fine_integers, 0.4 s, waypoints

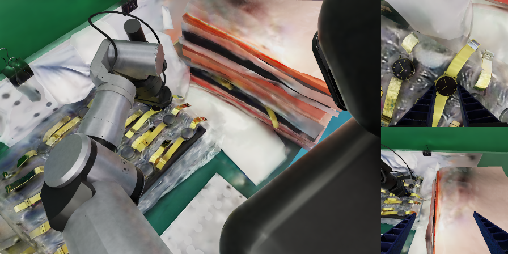R 343 -314 490, 79 23 -58, 29 -96 2, 103. L 502 4 135, 18 -23 -96, -77 -64 1, 38. Camera 80 179 775, 40 -29 -87, -59 -81 0
34291,-31369,48962,-26591,-4065,-13821,10340,50183,399,13511,27064,-12606,3929,3808

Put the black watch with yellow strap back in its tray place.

34291,-31369,48962,-26591,-4065,-13821,10340,50177,463,13394,27050,-12628,3919,2640
